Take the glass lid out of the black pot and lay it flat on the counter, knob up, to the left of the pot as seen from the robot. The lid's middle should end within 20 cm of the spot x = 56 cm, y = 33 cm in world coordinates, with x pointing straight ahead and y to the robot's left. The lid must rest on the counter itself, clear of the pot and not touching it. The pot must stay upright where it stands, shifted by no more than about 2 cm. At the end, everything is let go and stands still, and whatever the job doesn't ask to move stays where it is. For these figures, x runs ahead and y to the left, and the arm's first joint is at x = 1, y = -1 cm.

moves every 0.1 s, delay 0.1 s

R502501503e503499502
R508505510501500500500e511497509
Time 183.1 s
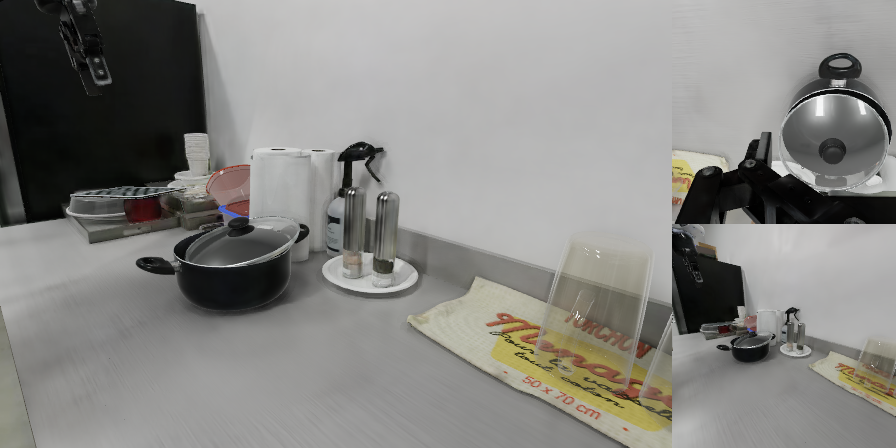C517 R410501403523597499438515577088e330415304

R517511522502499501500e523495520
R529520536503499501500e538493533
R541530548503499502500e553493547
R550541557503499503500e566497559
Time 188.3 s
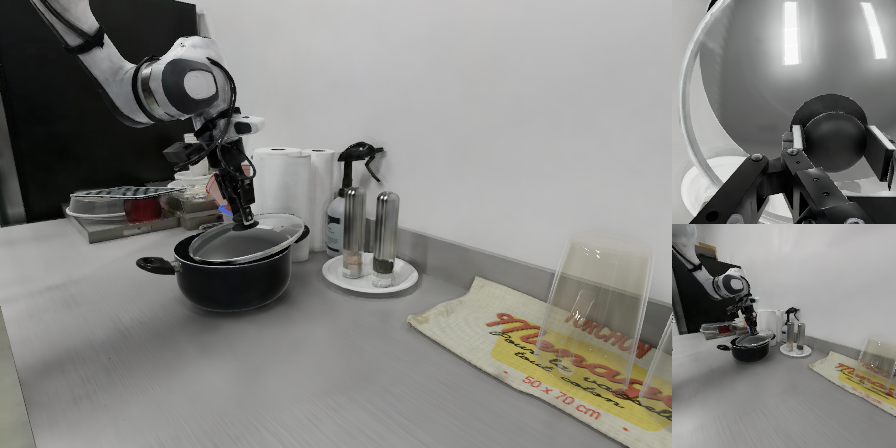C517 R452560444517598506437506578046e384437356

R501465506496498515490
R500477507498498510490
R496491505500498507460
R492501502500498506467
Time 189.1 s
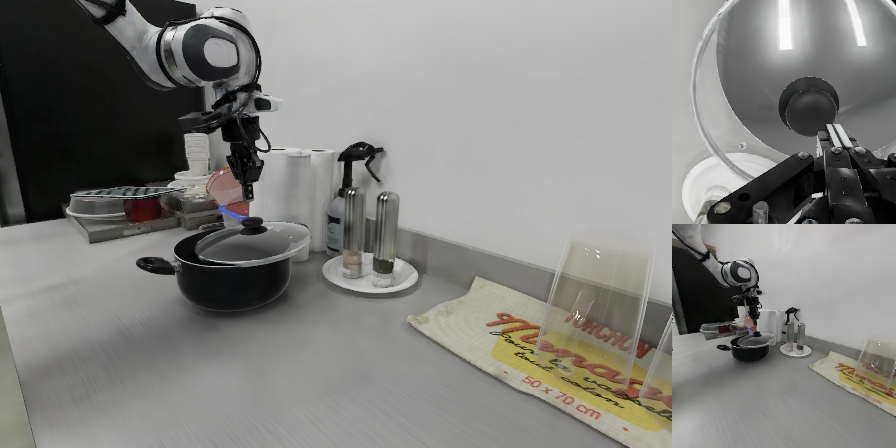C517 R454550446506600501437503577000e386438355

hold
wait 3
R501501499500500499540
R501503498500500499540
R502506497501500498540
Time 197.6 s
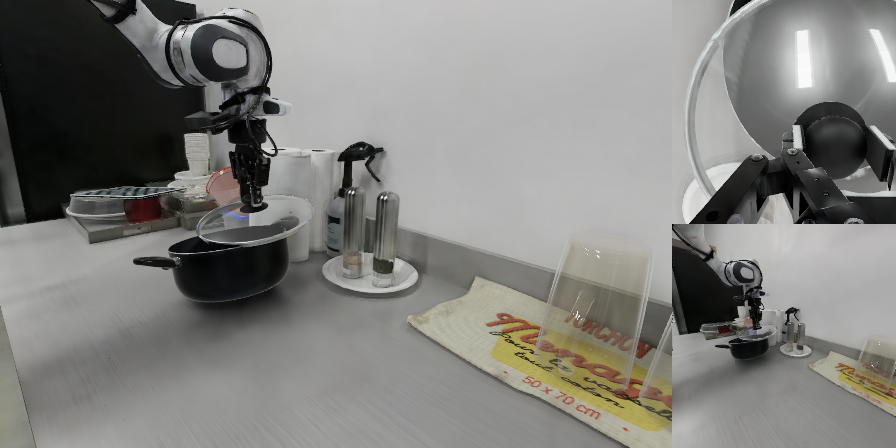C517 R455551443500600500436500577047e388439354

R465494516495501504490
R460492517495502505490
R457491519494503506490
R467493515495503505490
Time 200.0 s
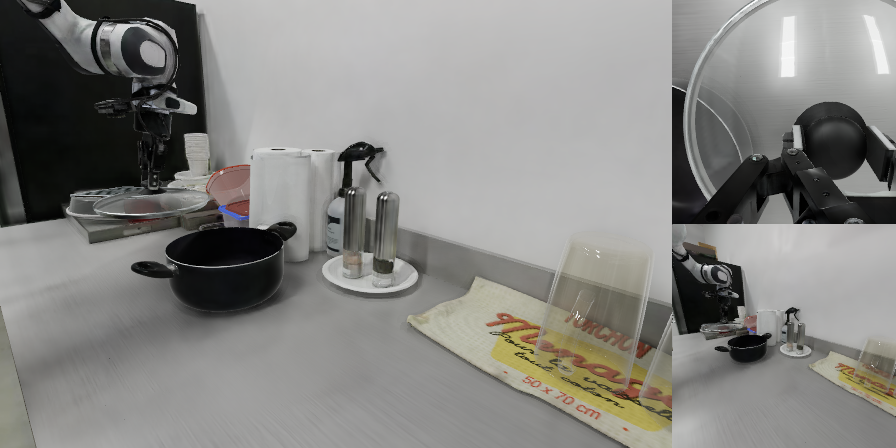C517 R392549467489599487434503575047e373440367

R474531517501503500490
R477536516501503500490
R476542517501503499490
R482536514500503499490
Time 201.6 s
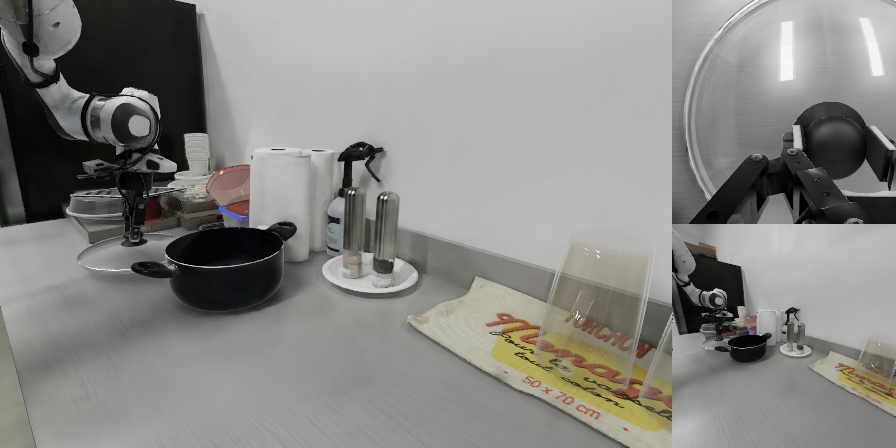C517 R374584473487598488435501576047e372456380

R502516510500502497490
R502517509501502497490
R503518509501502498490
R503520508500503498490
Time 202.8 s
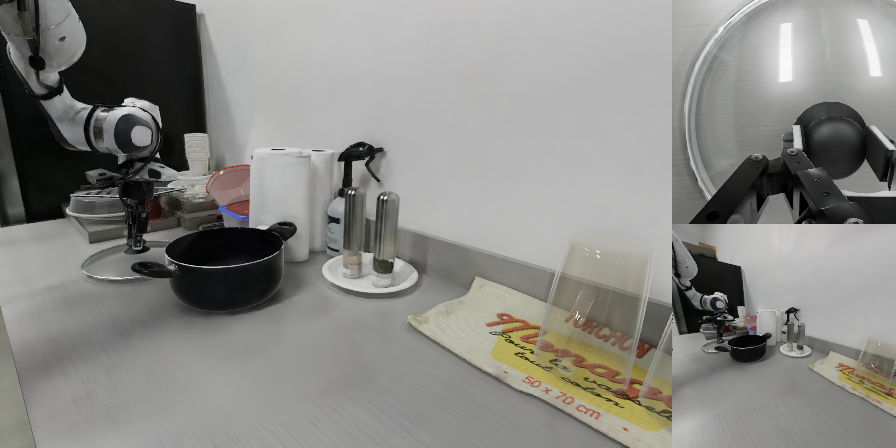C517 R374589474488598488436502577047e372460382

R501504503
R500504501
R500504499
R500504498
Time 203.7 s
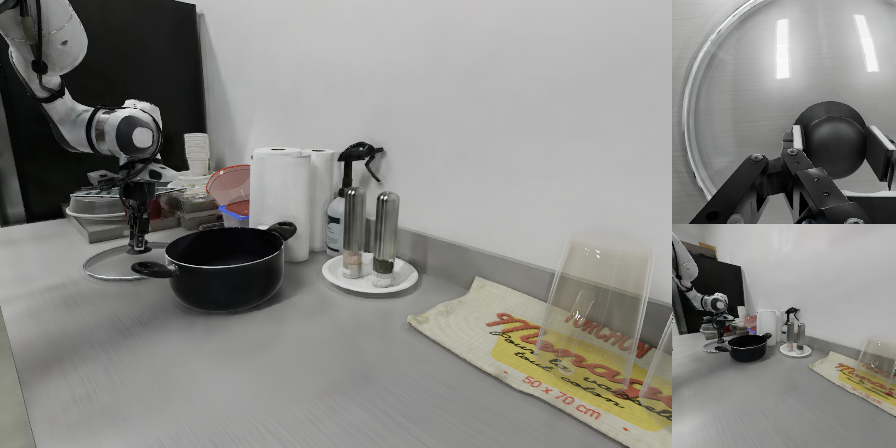C517 R375590476488599488437502577050e372461383

R500500498500500500534
R500479499500500500525
R500459500501500500516
R499435499500500500507
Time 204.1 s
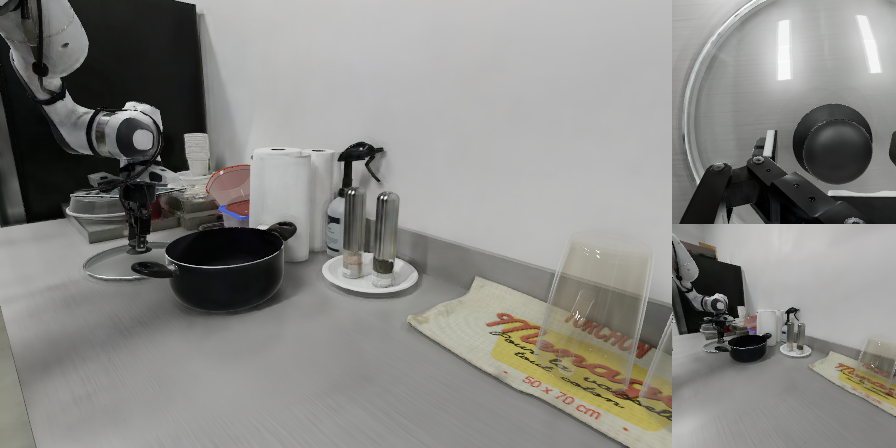C517 R375591476488599488437502578080e372462383

R498418496
R495432491
R494454488
R493478486498501503500
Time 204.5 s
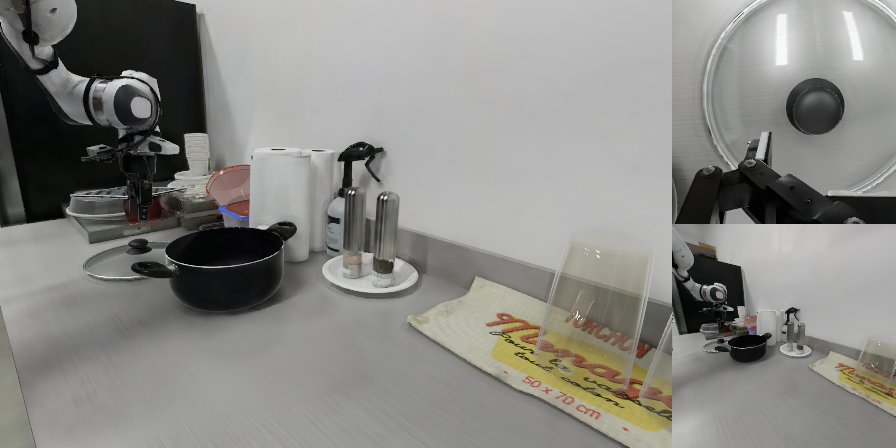C517 R376572479491599490436502577088e370454379

R492493485497501503500
R492497485497501503500
R494494488498500503500
R496491493
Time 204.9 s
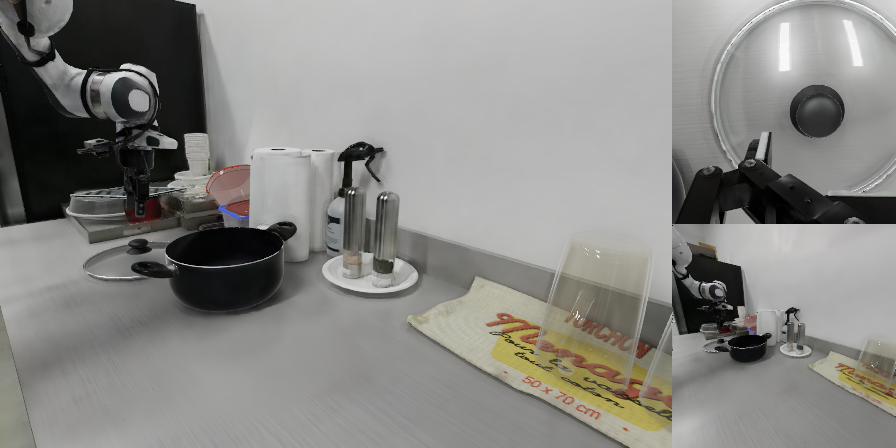C517 R375571477490599488437503577088e370452378

R498491496
R500494498
R500498500
hold
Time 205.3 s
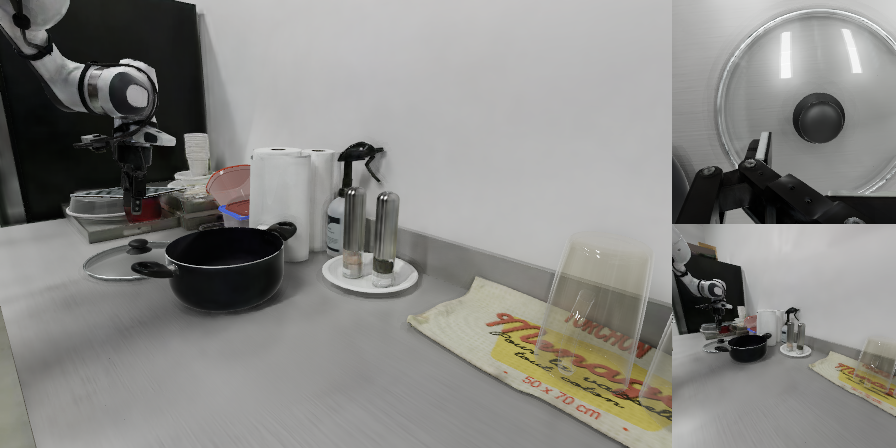C517 R375568475488599488437502578088e370450376

R500503501
R500502502
R501502502
R501502503
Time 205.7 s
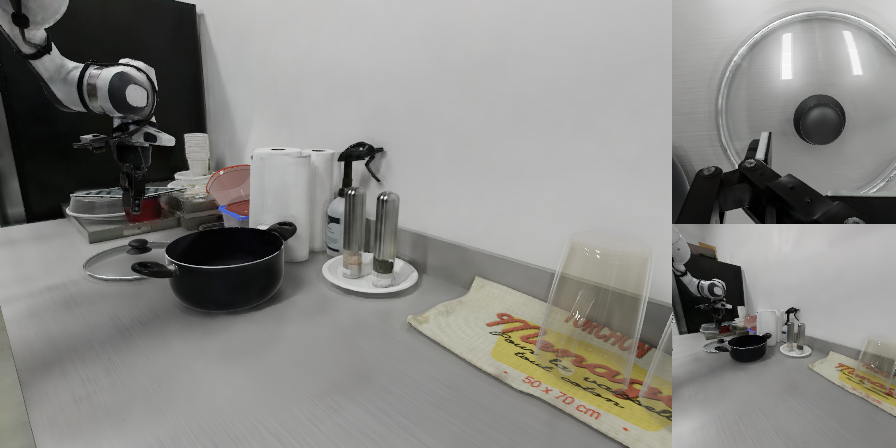C517 R374568475488599488436502577088e370449376

R501502503
R501502503
R501502503
R501502503
R501502503
R501501503
R501501503
R501500503
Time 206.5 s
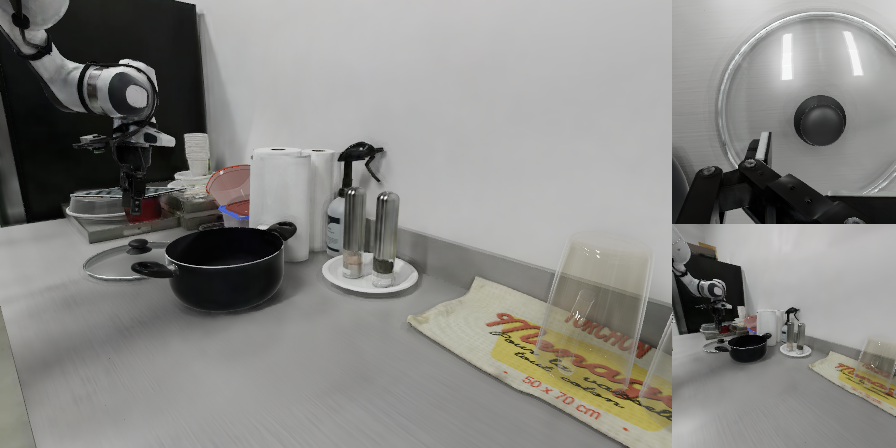C517 R374569475488598487436502577088e370449376

R501500503
R501500502
hold
hold
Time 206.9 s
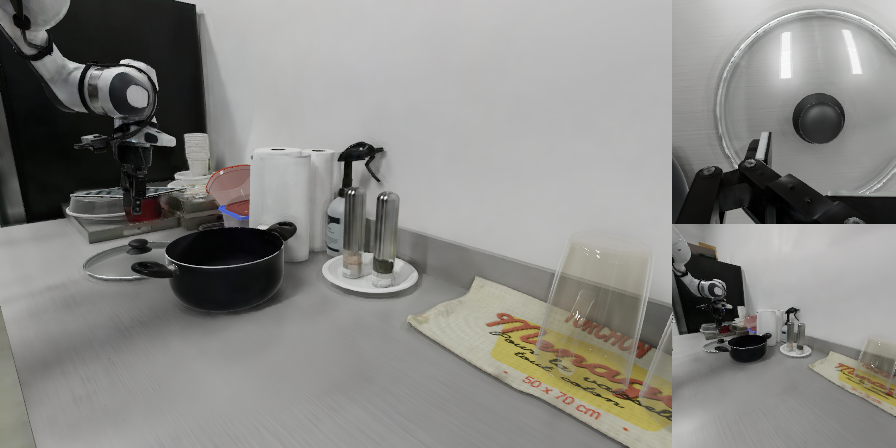C517 R375569475488599488436502577088e370450377

hold
hold
hold
hold
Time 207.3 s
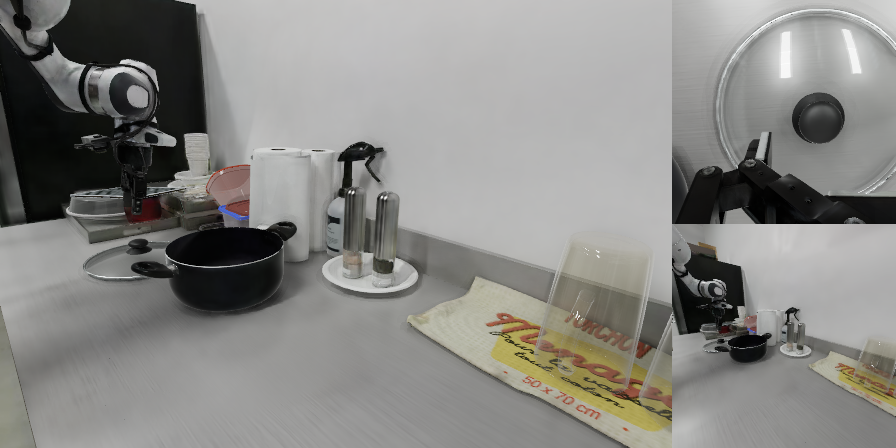C517 R375569475488599488436502577088e370450377

hold
hold
hold
hold
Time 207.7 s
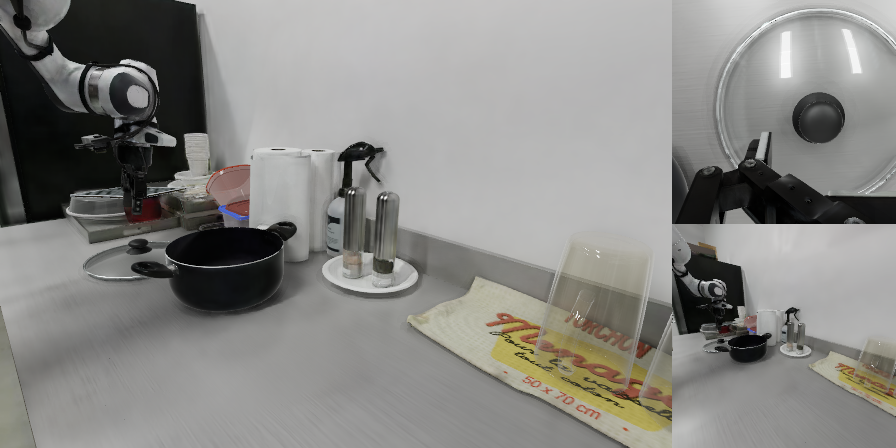C517 R375569475488599488436502577088e370450377

hold
hold
hold
hold
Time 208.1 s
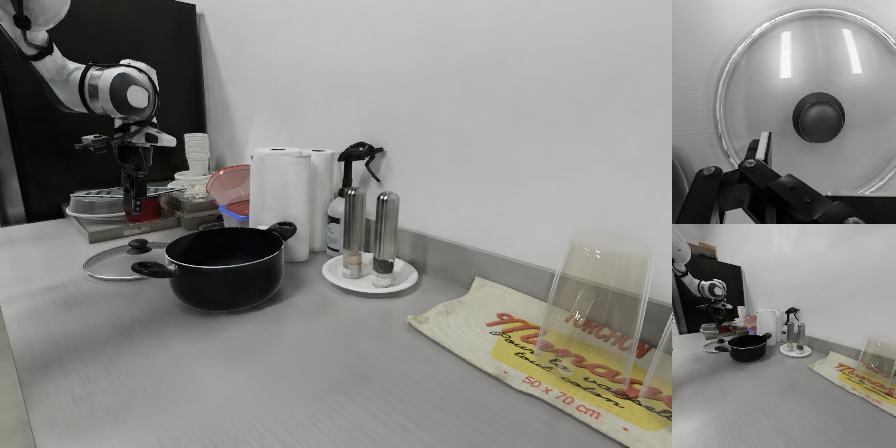C517 R375569475488599488436502577088e370450377

done
